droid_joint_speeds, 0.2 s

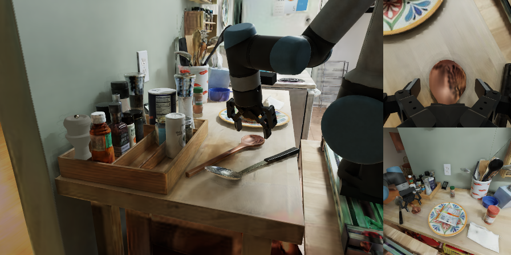R joints -203 -95 149 -146 -110 83, 300 -72 42, -9 -33 -94, -96 27 0, 85. Camera 128 645 311, 44 -84 -34, -89 -46 0

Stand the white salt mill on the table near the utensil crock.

[0.00, 0.01, 0.00, -0.01, 0.00, 0.00, 0.01]
